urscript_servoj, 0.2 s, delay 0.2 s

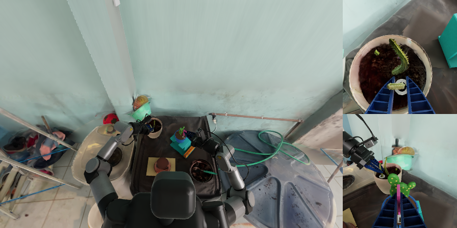R joints -28 -50 -8 -120 97 -54 73, 485 -120 264, 65 74 -18, 76 -65 2, 5. L joints -72 59 -41 -74 -89 -59 -65, 600 148 156, 52 -53 -67, -74 -67 -5, 18. Camera -51 -15 1063, 67 0 -75, 2 -100 1
servoj([-0.4885, -0.8755, -0.1408, -2.0875, 1.6866, -0.9428, 1.2719]) # right
rq_move(244) # right
servoj([-1.2493, 1.0360, -0.7152, -1.2889, -1.5494, -1.0259, -1.1414]) # left
rq_move(209) # left

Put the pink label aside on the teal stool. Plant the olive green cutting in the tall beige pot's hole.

rq_move(255) # right
servoj([-1.2164, 1.0902, -0.6865, -1.3534, -1.5057, -1.0300, -1.1346]) # left
rq_move(205) # left
